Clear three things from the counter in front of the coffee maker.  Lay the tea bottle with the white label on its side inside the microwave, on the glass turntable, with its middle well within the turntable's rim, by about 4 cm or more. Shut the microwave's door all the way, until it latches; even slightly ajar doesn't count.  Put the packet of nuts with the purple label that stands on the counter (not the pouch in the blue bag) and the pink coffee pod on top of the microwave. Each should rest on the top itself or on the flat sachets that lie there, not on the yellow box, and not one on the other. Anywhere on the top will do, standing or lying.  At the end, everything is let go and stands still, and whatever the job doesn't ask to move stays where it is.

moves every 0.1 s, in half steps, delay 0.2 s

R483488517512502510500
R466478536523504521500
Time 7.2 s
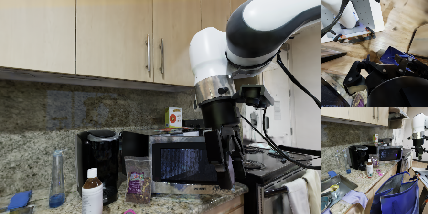C499 R537542333511597478436490424088e645459319

R451466552535504530500
R449458559539506537500
R450454561542508538500
R453456564544510539500
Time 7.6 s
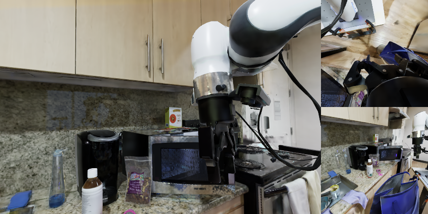C499 R530539339500599489437491423088e646459318

R456460565544510539500
R459462567544510539500
R459464567544510537500
R459462568544510537500
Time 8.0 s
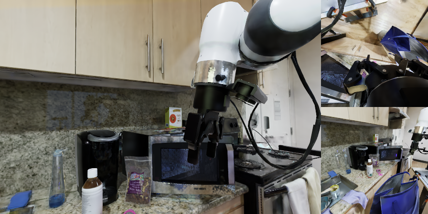C499 R520532347480598509436494423088e650461314

R462464563541510536500
R466468557535510532500
R476474550531508527500
R488482536522506520500
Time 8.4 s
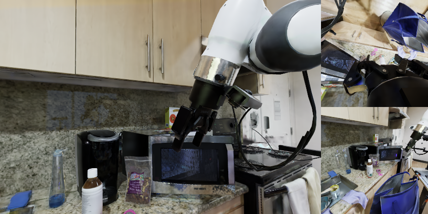C499 R513527355464589528435497424088e652463309

R490484531519506516500
R493484528518506515500
R493484526518506515500
R494486524516506513500
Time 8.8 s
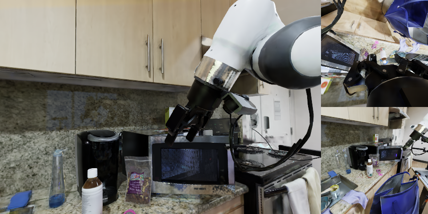C499 R509524360458583536434498425088e652464306

R496486523515506512500
R496486523515506512500
R496486523515504512500
R497488520512504510500
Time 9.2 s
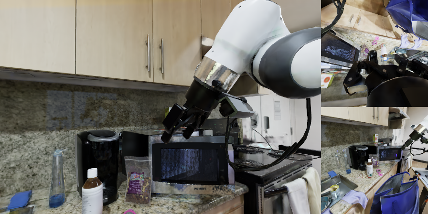C499 R507523362454579540433499426088e651464304

R502492516510504509500
R504494511508504505500
R507494508506504504500
R507494508506504504500
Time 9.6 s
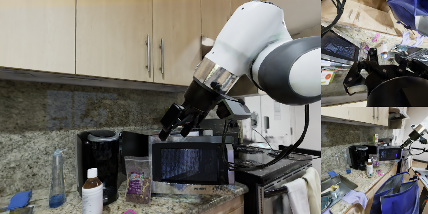C499 R506522363452576543433499426088e650465303

R507494508506504504500
R507494508506504504500
R507496506505504502500
R506498504
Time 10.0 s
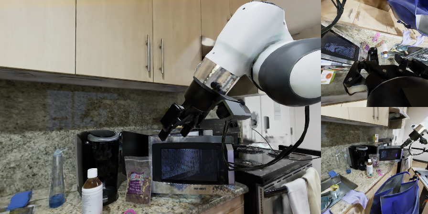C499 R506522364452576544432500426088e650465302

R503498503
hold
hold
hold
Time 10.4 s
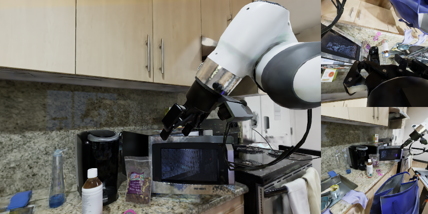C499 R507521364452574546431500427088e651466300

hold
R494498500e495496508
R481494507497498499500e484486521
R461488516e465474539
R435482533494496496500e439460565
R409480553492494495500e411448593
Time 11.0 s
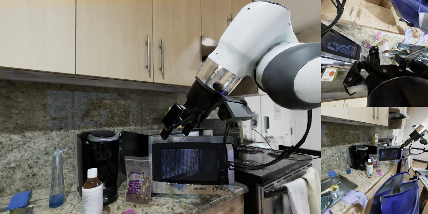C499 R507521365452574547431501427088e649465302

R386486577490494491500e380442619
R367500603491496488500e355444639
R355518626493500486500e333454654
R351542649494504483500e316472660
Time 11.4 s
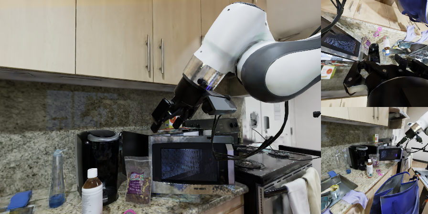C499 R497516375452574547432503426088e639460311

R353564668499506479500e305494660
R361586682504508475500e303518654
R373602688509510473500e305540643
R388612687513512472500e312558625
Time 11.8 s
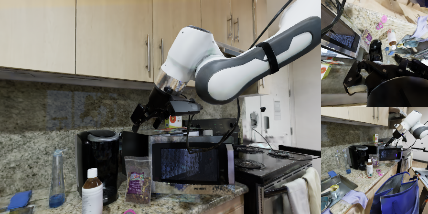C499 R480522398458576549431508428088e619457329

R403614675517512472500e326572607
R418608658518510474500e346578591
R433596636519510476500e369578572
R448578607518508479500e394570552
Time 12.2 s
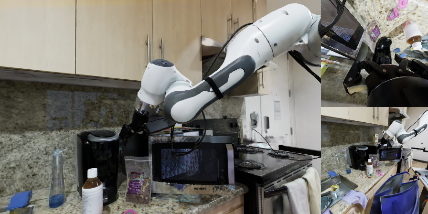C499 R469538424468577556430521432088e598463345

R461554572513506484500e421554534
R470530541510506488500e447538518
R482512520507504491500
R489504510505504492500
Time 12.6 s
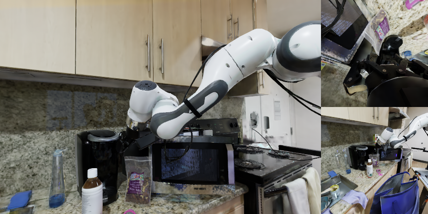C499 R463548437474575561430529435088e586470353

R494504507504504492500
R496508506504504492500
R498510505502504493500
R495510504502502493500
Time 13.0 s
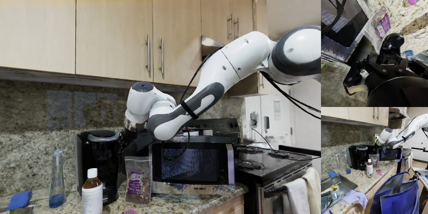C499 R463547438475574562430530435088e584471353

R495508504
R497506503
hold
hold
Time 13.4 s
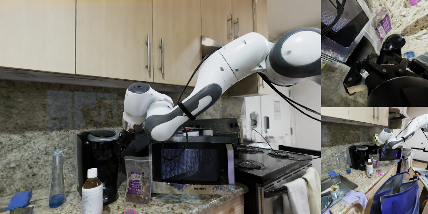C499 R462548438478575563430533437088e583472353

R503498501
R504498499
R503498497
R503498497
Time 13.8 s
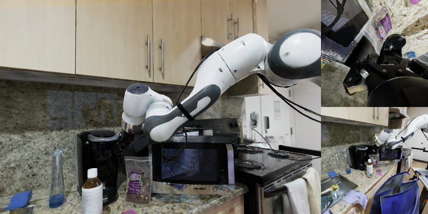C499 R462548438478574563430533437088e582473353

R503498497
R503498497
R503498497
R503498497
R505520507
R506536515
R508550521
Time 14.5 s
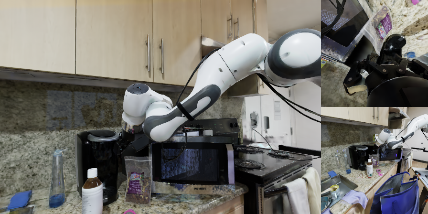C499 R462548438478574563430533436088e582473354

R505548519
R501546519
R497540516
R497536516
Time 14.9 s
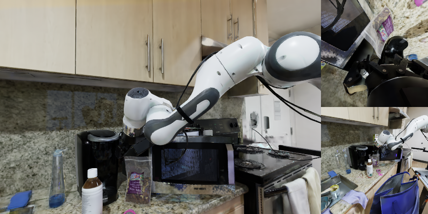C499 R463553440480575563430534437088e581474354

R497532516500500506500
R497530514500500506500
R497528514500500506500
R495528515503500508500
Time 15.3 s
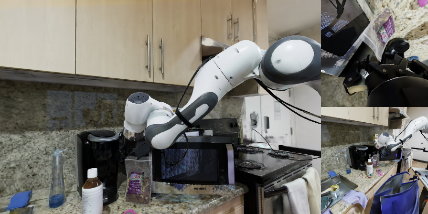C499 R464557442481576562431534436088e580475356

R495528515503500508500
R495524510501500508500
R494518507501500508500
R493514505501500508500
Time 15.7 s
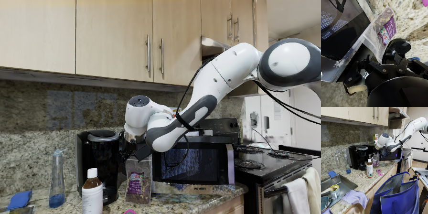C499 R464560444480576563431535436088e579476356

R495510504501500508500
R495510504501500508500
R495510504500500506500
R500512504
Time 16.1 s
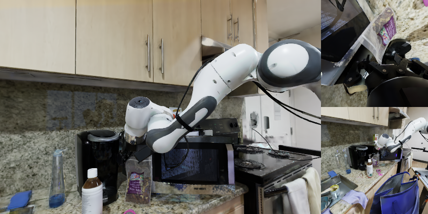C499 R463560444479575563431534436088e579476357

R501508502
R500504500
hold
hold
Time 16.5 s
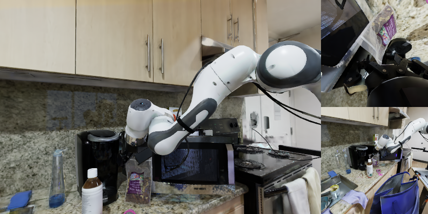C499 R463561445478575563430533436088e579477357

hold
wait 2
R504496488497498503469
R507496478494494507469
R514494469489490510460
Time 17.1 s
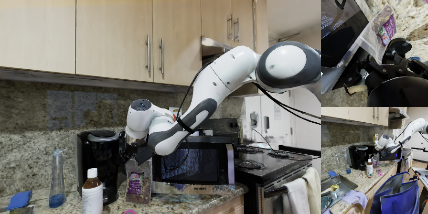C499 R463561444478575562430532436085e579476357

R522492462487488511460
R528492460485490512460
R529500457486490507463
R525504463489492504460
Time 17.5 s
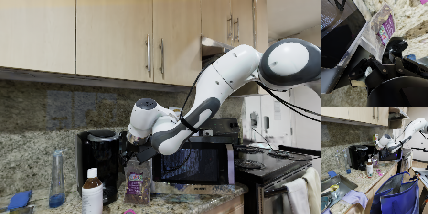C499 R463560442469575559431525432047e582475357

R519504472491494499463
R515504477493494498472
R510506481495496498481
R510506486497496497489
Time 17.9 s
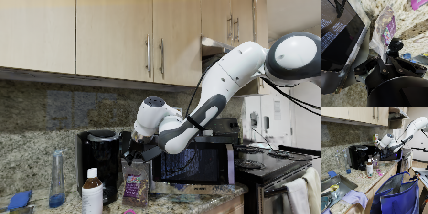C499 R465559439466576556432521430011e585472357

R511508490496496495490
R510508492496496495491
R509508495499498496492
R508508497
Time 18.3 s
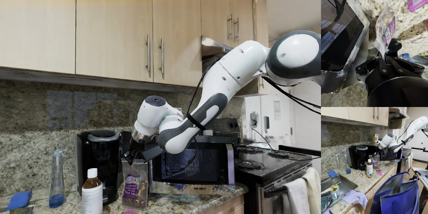C499 R465559438465577554433520429009e585472356

R506506498
R504506500
R504506500
R514462491496504501492
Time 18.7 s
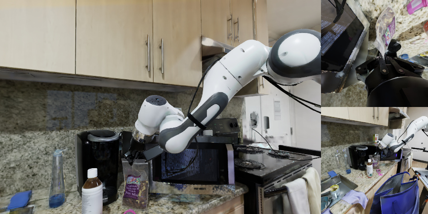C499 R465559437465577554433520428008e586471356

R522416479492506507492
R530372472489510510492
R532326471488512515492
R525344480494510513492
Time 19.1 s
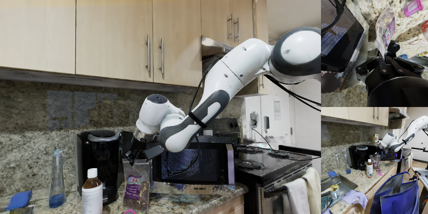C499 R467557434466579550432516428008e589469354

R523336487496510512492
R520336490496510512492
R515324499496510512492
R507354506498508511492
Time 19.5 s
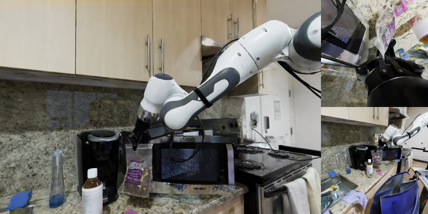C499 R471538430465580548429510431008e597463349

R500342513500508511492
R494332517500506511492
R488360519500506511492
R487342522500506511492
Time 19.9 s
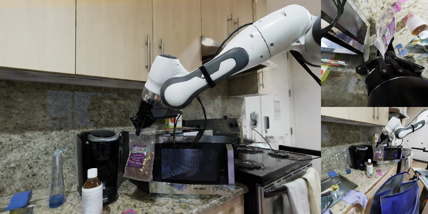C499 R475522429464581547427507432008e603461345

R489330523500506511492
R487356522499506509492
R489340523500506511492
R498338546500506511492
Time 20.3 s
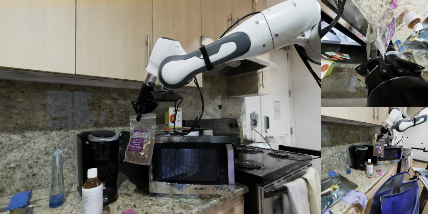C499 R475506430463581547426505433008e604460344

R495366544500504511492
R501360566500504511492
R502388585502504510492
R503408601501504508492
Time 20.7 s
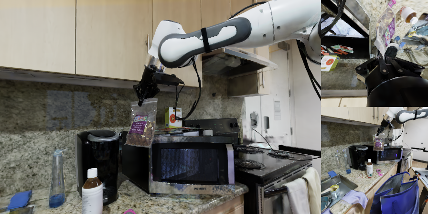C499 R478491433463581546425503434008e604460345

R506424613501504508492
R498440592501504508492
R499448594503504508492
R501452594503504509492
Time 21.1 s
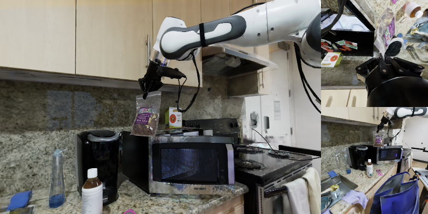C499 R482485445463581545425502434008e602462349

R506452602503504509492
R503452588503504509493
R504456592503502508493
R504460592503502508493
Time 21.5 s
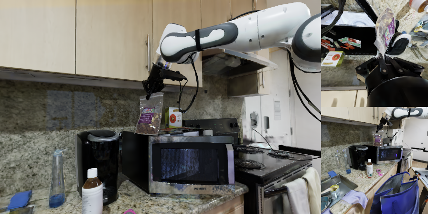C499 R485486457463581545424502435008e599464354

R505462594503502508493
R503460584505504509493
R499468571505504509493
R494474558505504509493
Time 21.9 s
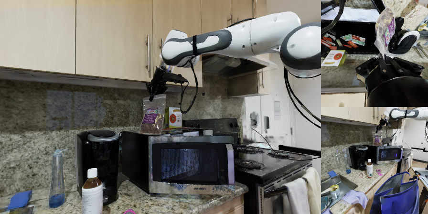C499 R488487467463581545424501435008e597466358

R490476548505502509493
R491482546505502507493
R491486546505502507493
R491490546507502506493
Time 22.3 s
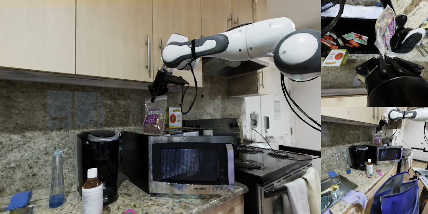C499 R488488471462581544424500435008e596468361

R494494547506502504493
R494498547506504504493
R494502547506504504493
R493504545506504504493
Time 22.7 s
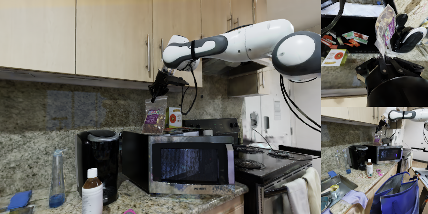C499 R489488473461581545424500434007e596468362

R494502541505504502493
R494502536
R494502534
R494502534
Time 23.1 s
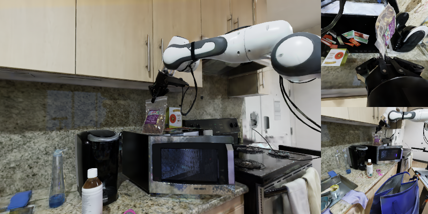C499 R489488474461580545424500435007e596469363

R494502534
R493500533
R494498524
R495498515
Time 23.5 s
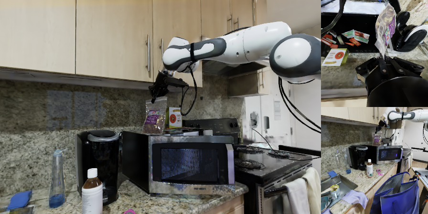C499 R488489477461580546424500435007e595470364

R496498508
R497498503
hold
hold
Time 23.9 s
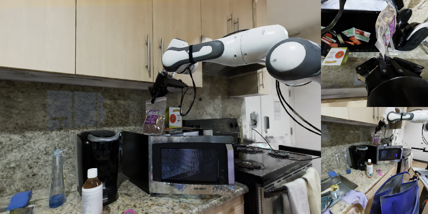C499 R488489479461579547423500436007e594471365

hold
hold
hold
hold
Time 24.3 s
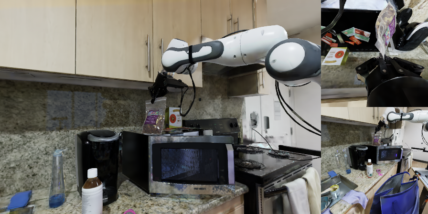C499 R488489479461579547423500436007e594471365

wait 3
R500486500502500499493
R499474503504500499493
R496472508513502495493
R492470512521504492493
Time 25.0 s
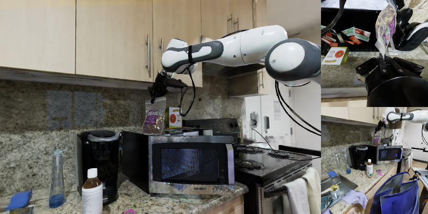C499 R487488479461579548424502435007e593471365

R492472507518504496493
R488476507518504497493
R487480511521504499493
R491482510519504499493
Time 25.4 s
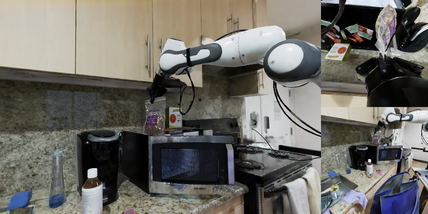C499 R487488480466577554424511436007e592472365

R493488505513502501493
R500496500506502504493
R504500499
R506500498
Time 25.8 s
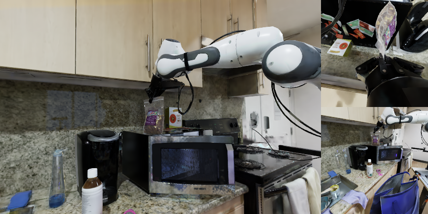C499 R485487482468573560424518438007e591472364

R507500495
R506500493
R506500493
R506500493
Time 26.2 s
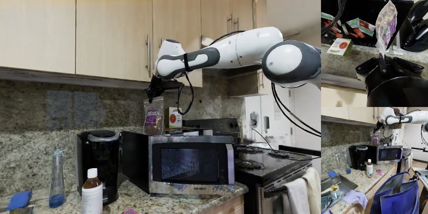C499 R485487482468573560424518438007e591472364

R508502493
R507502491
R507502491
R505502492
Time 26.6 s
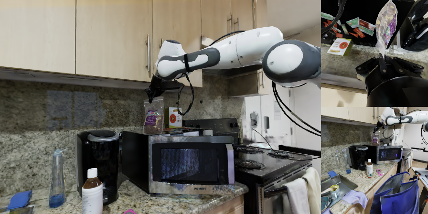C499 R485487482467572561423517439007e591472364

R504502492
R502502495
hold
hold
